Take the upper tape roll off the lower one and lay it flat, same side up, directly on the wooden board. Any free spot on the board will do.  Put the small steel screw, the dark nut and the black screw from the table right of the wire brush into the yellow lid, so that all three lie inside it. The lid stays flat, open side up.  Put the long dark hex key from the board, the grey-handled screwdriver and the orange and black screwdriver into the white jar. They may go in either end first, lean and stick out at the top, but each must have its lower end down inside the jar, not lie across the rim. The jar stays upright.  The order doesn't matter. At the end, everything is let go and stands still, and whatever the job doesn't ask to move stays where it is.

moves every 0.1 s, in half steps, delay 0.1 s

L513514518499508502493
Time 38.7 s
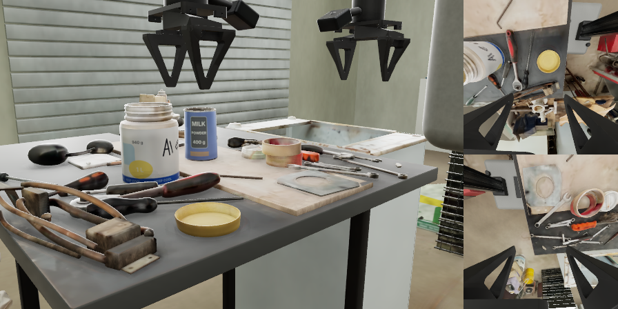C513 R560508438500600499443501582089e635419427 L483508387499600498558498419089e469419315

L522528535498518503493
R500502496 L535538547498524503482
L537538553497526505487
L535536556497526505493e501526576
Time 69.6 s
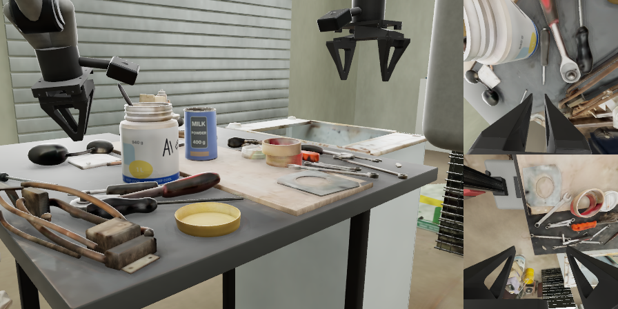C513 R560508438500600499443501582089e635419427 L438528407506596527512526404020e468426334

L506536506505502487500
L507530516506504490500
L503528515507502492500
L504526509504502493500
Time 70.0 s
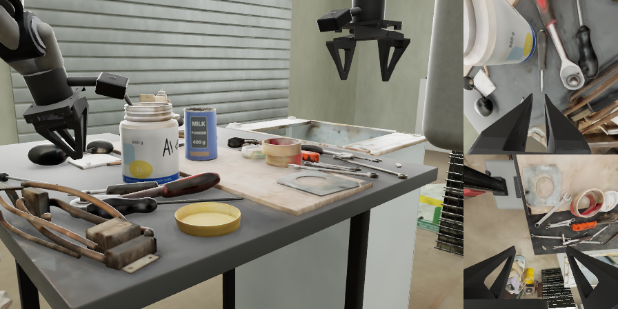C513 R560508438500600499443501582089e635419427 L438536407519593530510529405020e468436340

L502520508503500495500
L500514509
L502512508504500497500
L501510507505500496500
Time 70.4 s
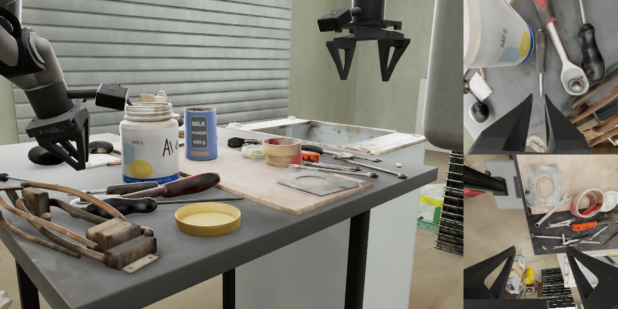C513 R560508438500600499443501582089e635419427 L438541408522593531510529405020e469441343

L499508506
L501510507504500497500
L501508507
L500504509
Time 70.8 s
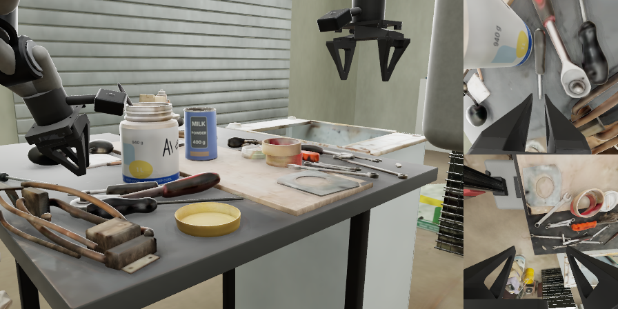C513 R560508438500600499443501582089e635419427 L438543408524592532510530405020e470443345

L501500507
L498496508
L497496505
L497496505
L497496505
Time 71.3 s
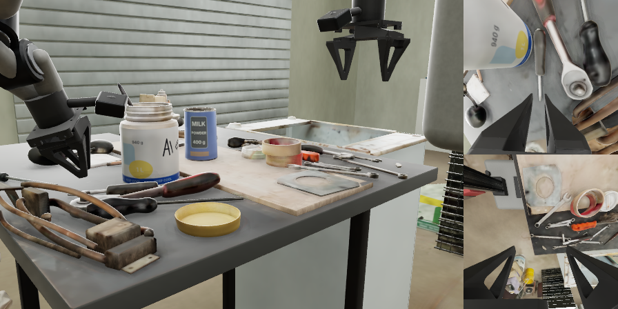C513 R560508438500600499443501582089e635419427 L439543409524592532510530405020e470444345

L498496503
L496498503
hold
hold
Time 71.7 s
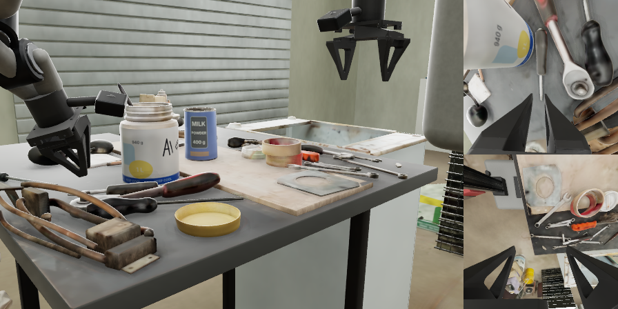C513 R560508438500600499443501582089e635419427 L438543409524591533510531406020e470444345

hold
hold
L507514504499498497500
L514530508
L519540511498496499500
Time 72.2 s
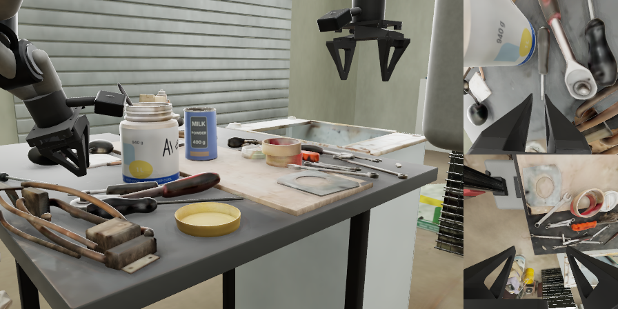C513 R560508438500600499443501582089e635419427 L438543410524591534511532406020e470445346

L521542512
L510530510
L507520508
L504512505
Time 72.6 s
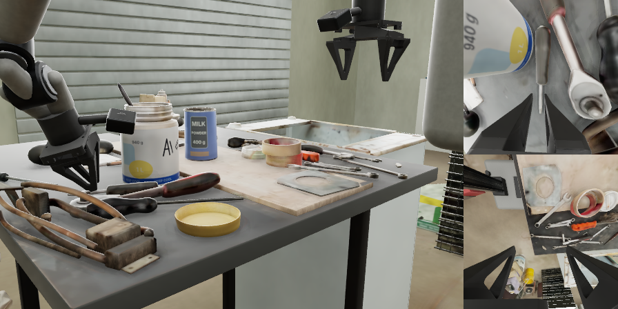C513 R560508438500600499443501582089e635419427 L441551412523591533513531406020e473450349

L504510505
L503510502
L502508501
L502506501
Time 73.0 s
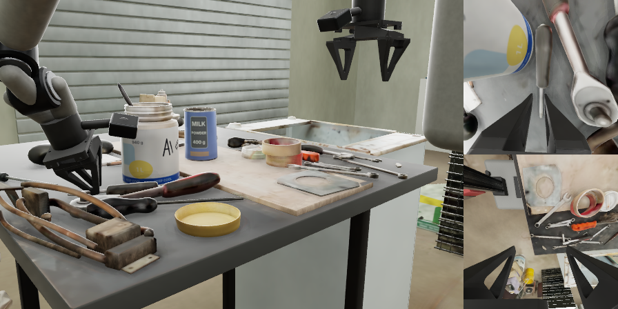C513 R560508438500600499443501582089e635419427 L442552413523591533513531406020e473452351

L502504501
hold
hold
L499502497500498500494
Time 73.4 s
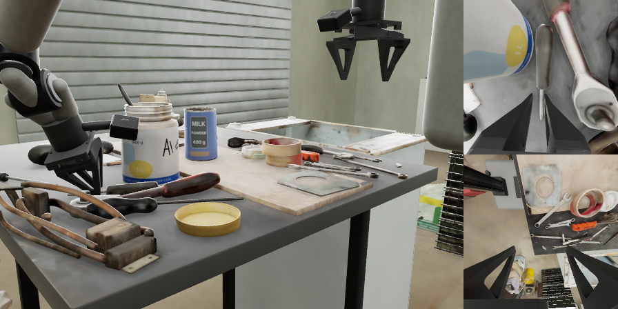C513 R560508438500600499443501582089e635419427 L442553413523591533513531406020e474452351

L501502498500498500494
L498500499500500500489
L497498501500500500491
L497498501500500500493
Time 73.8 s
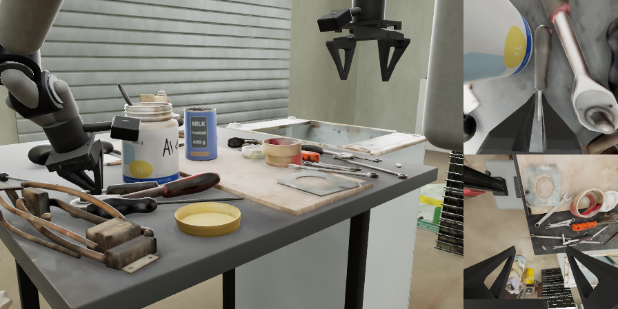C513 R560508438500600499443501582089e635419427 L442553413523591534513531406008e474452351

L501500498500500500495
L501500498500500500495
L500500500500500500495
L496486495500500500504
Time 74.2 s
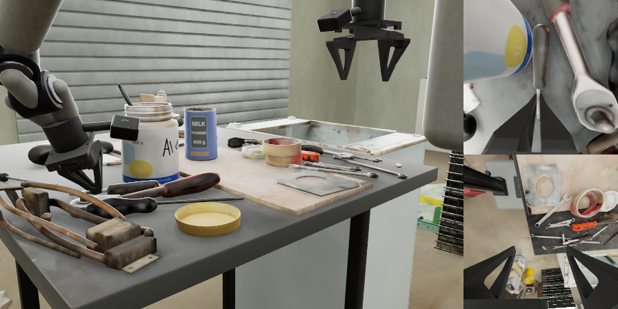C513 R560508438500600499443501582089e635419427 L442553413524591534514531406005e473452350

L491470491
L490438485499498506500
L482410488498494515500
L491392492494490527500
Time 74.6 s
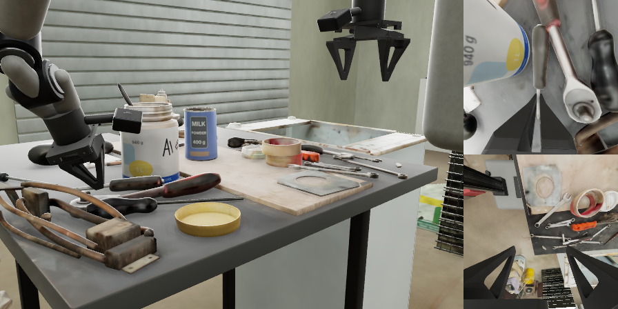C513 R560508438500600499443501582089e635419427 L444548410523592531513528405005e471444346

L496388495492484535500
L513388498491488536500e498386437
L515394497489488535500e507406451
L519402490487488536500
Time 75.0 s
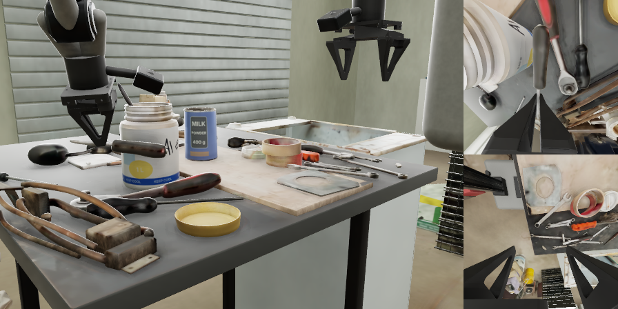C513 R560508438500600499443501582089e635419427 L447529409500597525515525404005e469422334

L518404489486490538500
L522406498487492536500
L521408507488492537500
L518418512487492539500
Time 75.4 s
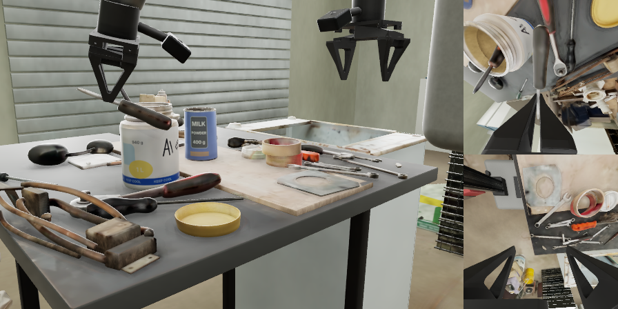C513 R560508438500600499443501582089e635419427 L451512406474596513518518403005e473408331

L527428517487494536500
L525436525487496536500
L523442529487496536500
L521450537485496535500
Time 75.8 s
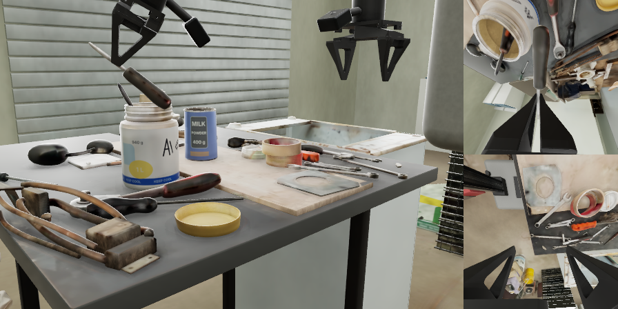C513 R560508438500600499443501582089e635419427 L454500407453588503520514403005e476402337

L520456541484496537500
L515464547486496538500
L515470552484498537500
L515478554485500535500
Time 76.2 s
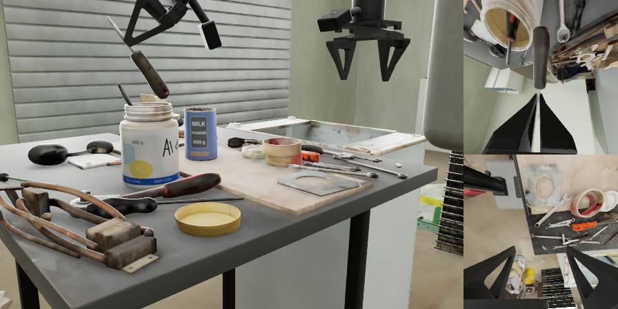C513 R560508438500600499443501582089e635419427 L458492414431571489523507403005e485400357

L514482553487500532500
L511488543489500524500
L506494533492500518500
L506498526495500513500
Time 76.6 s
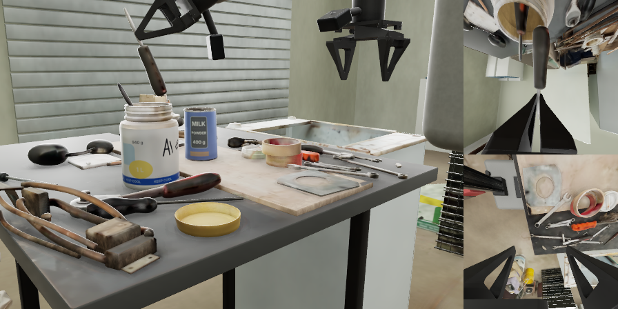C513 R560508438500600499443501582089e635419427 L459488423419555482523502403005e495402371

L503500520496500511500
L505502516495500509500
L502502513495500509500
L500502512496500507500
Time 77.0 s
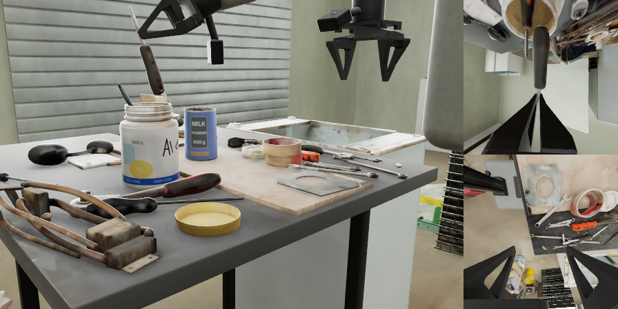C513 R560508438500600499443501582089e635419427 L460488427415549480524501403005e500405376

L500502512496500507500
L500502512496500507500
L501502510496500507500
L502504505
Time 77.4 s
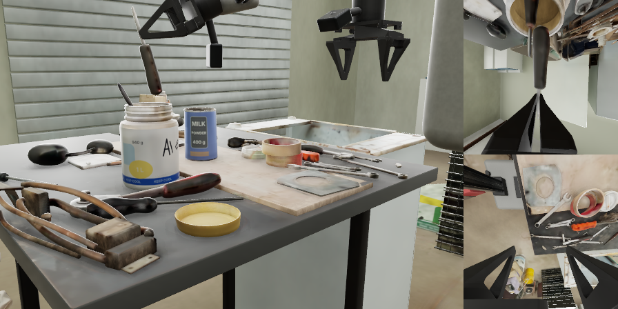C513 R560508438500600499443501582089e635419427 L460488429413544478525501403005e503407379

hold
hold
hold
hold
hold
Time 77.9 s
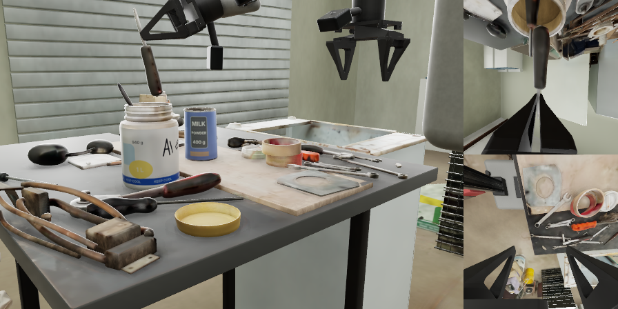C513 R560508438500600499443501582089e635419427 L460488430412543478524500403005e503408380

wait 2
L494502490
L487504479
L490534481
L494558490501500503500
L502552497
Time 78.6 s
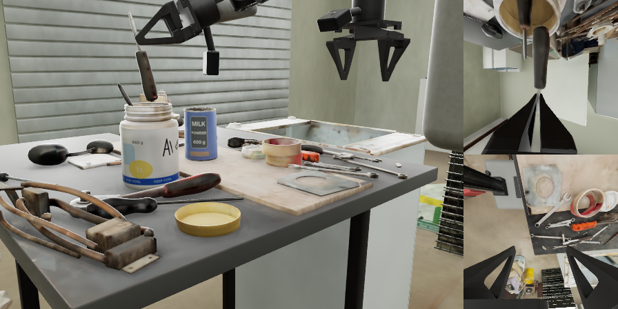C513 R560508438500600499443501582089e635419427 L458490427412542477525499403005e502409379

L514556503
L509550508502502501500
L505548503
L510548499497502501500
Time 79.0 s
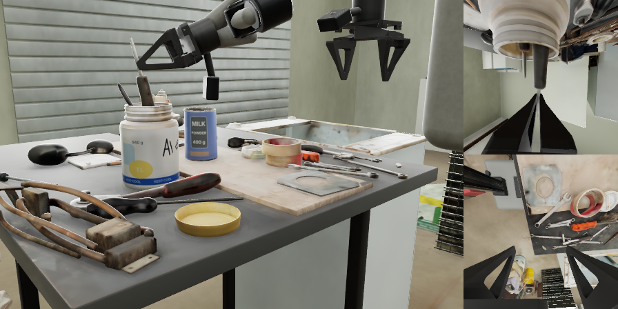C513 R560508438500600499443501582089e635419427 L459502427412541477525499403005e502419382

L507536504
L505530503
L504526500
L503520502
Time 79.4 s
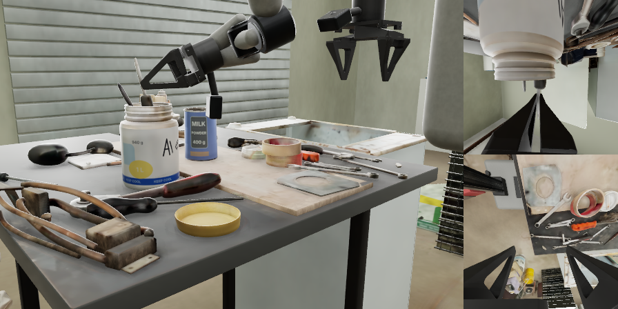C513 R560508438500600499443501582089e635419427 L460510427411540477524497403005e503426384

L501516503
L501514503
L502512501
L502510501
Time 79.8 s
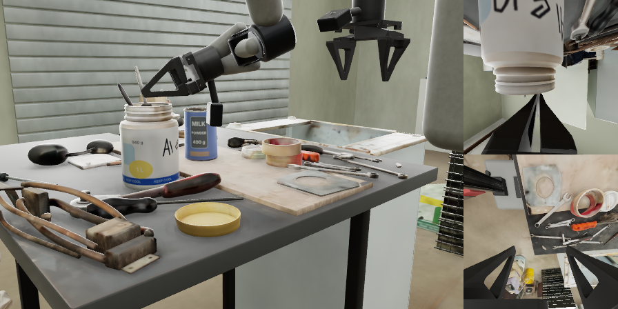C513 R560508438500600499443501582089e635419427 L460513427412540477524498403005e504429384

L503510502501500503500
L501510503
L502508501500500500517
L502502501501500498517
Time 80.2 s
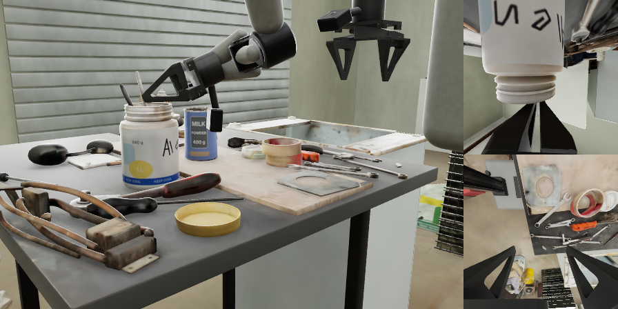C513 R560508438500600499443501582089e635419427 L460515427411539477524498403005e504431385

L499498502501500498513
hold
hold
hold
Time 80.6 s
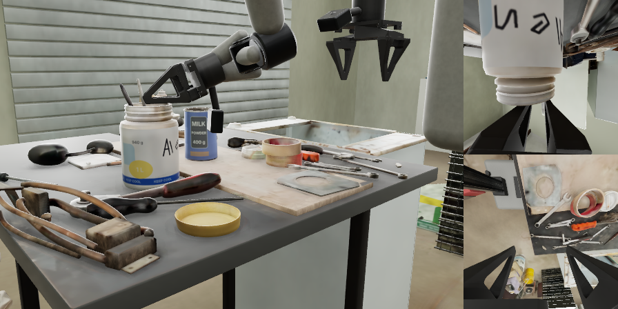C513 R560508438500600499443501582089e635419427 L460515427411539477524497403021e504432385

hold
hold
hold
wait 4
L506480501
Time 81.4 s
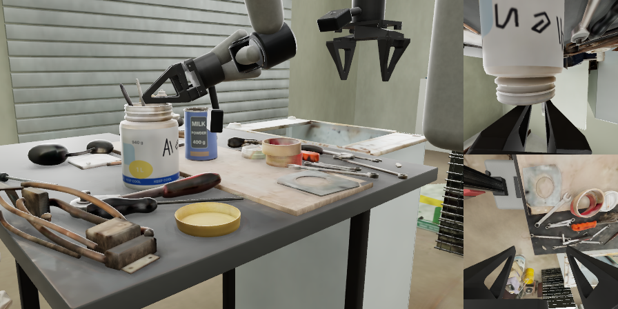C513 R560508438500600499443501582089e635419427 L460515427411540477524498403021e504431384

L510460503
L514430503503498499500
L514414499502498497500
L500438488505498482509
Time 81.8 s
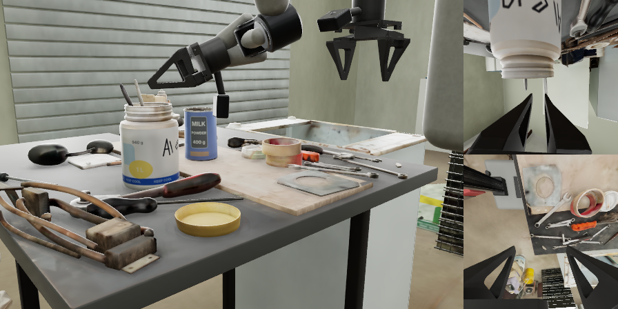C513 R560508438500600499443501582089e635419427 L463507428412541479522497403021e503423383

L485468478509500471509
L465494460510500466505
L462506449508498465500
L456506439507498463500
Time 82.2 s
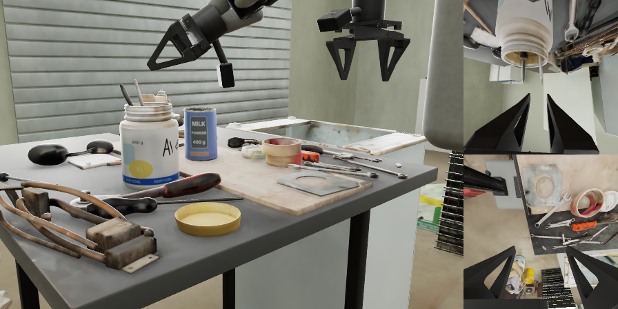C513 R560508438500600499443501582089e635419427 L463502424422560483519498402029e494411374

L457500434509498464500
L464498450505496480500
L465498448504496481510
L475500447506502473510
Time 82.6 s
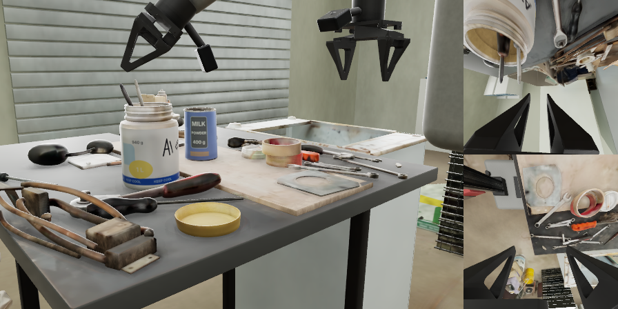C513 R560508438500600499443501582089e635419427 L456502414435575486520499402029e483406359

L466496442504498477507
L453492437505496480500
L465494439505500475500
L466494438505498475500
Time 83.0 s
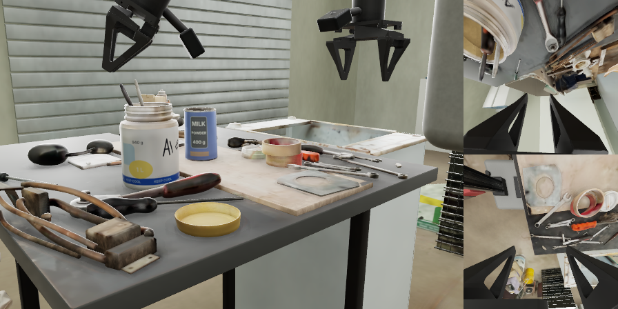C513 R560508438500600499443501582089e635419427 L452502406448585490517498401038e478401344

L458492433506496478511
L461492435506498476511
L458492435506498478507
L469494457502496488500
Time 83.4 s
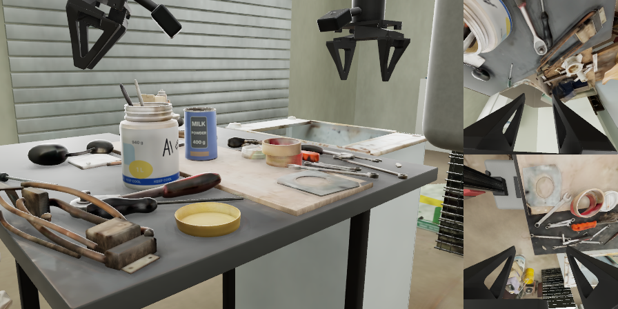C513 R560508438500600499443501582089e635419427 L445501392467594494515499401048e478398327

L480496466501498489500
L484496471502500488500
L480496466502498488500
L475496467500496491500
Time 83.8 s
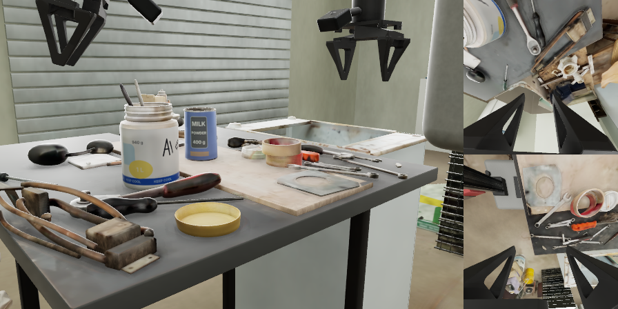C513 R560508438500600499443501582089e635419427 L442500386475597496514499401049e478397320

L488500477500498491500
L491502483501498494500
L491502483
L494504483500498496500
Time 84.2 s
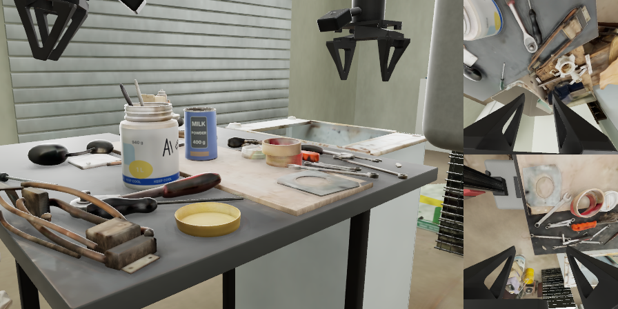C513 R560508438500600499443501582089e635419427 L439498382479598497515500401049e479397316

L495504484
L493504484500498496500
L493504487498500495500
L495506488
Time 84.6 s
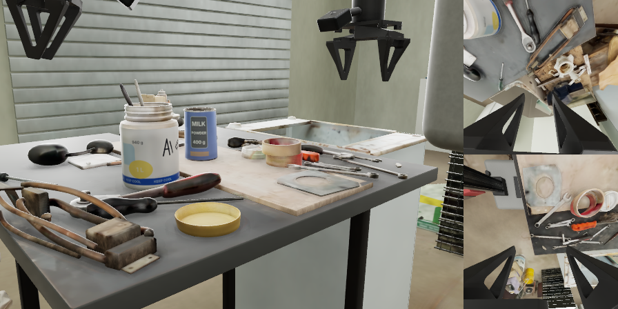C513 R560508438500600499443501582089e635419427 L438498380481598498514500401049e479397315

L498506492
L502508492
L501508494
L501506494
L501506494
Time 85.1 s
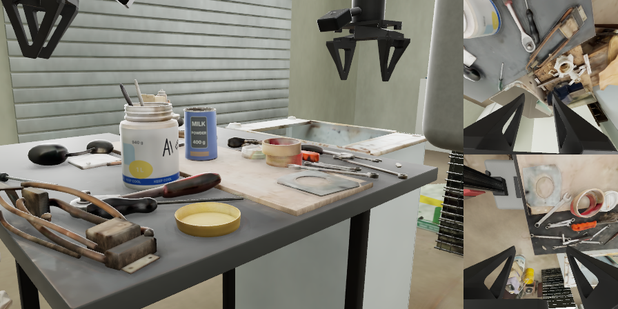C513 R560508438500600499443501582089e635419427 L437498380482598498514500401049e479397315

L500504496
L498504495
L499502497
hold
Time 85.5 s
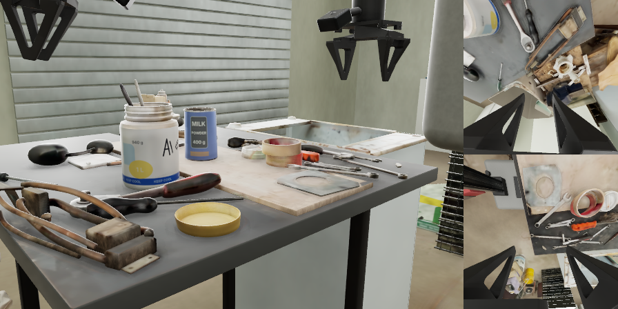C513 R560508438500600499443501582089e635420428 L437499379483598497515500401049e479397315

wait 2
R493506508e495508504
R472526526502494501500e479530518
R448552544502488501500e458558529
R422572553502484501500e441584536
